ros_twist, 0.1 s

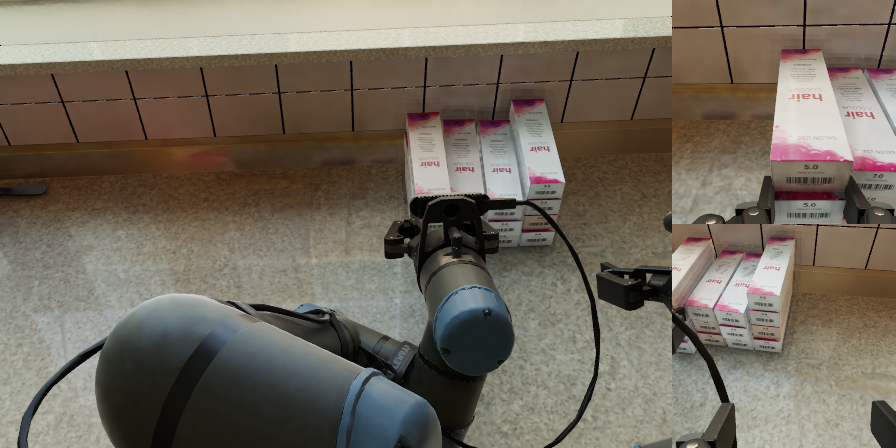R 549 -325 164, 76 12 -64, 15 -99 0, 88. L 698 -111 83, 89 1 -45, 2 -100 0, 46. Camera 5 -3 897, 65 2 -76, -2 -100 -4

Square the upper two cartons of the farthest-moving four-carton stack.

right_twist: {linear: {x: 0.000, y: 0.000, z: 0.000}, angular: {x: 0.00, y: 0.00, z: 0.00}}
right_gripper: {position: 0.088}
left_twist: {linear: {x: -0.008, y: 0.000, z: 0.002}, angular: {x: 0.00, y: 0.00, z: 0.00}}
left_gripper: {position: 0.061}
